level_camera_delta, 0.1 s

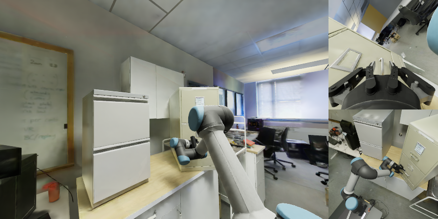R 306 301 996, 84 25 48, 5 85 -53, 45. Camera 543, 0 -3 100, 100 2 0

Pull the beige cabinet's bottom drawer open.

R517515522500500500488
